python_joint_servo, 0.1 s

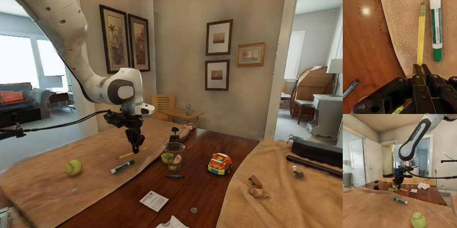R joints 19 15 -3 -131 0 146 18, 512 155 99, 1 0 -100, 1 100 0, 7. Camera 192 -445 445, 64 72 -27, 75 -66 -1
arm.servo_j([0.338, 0.261, -0.045, -2.281, 0.007, 2.541, 0.315])
arm.gripper.move(0.007)

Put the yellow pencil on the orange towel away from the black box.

arm.servo_j([0.380, 0.358, -0.033, -2.159, 0.002, 2.507, 0.389])
arm.gripper.move(0.000)
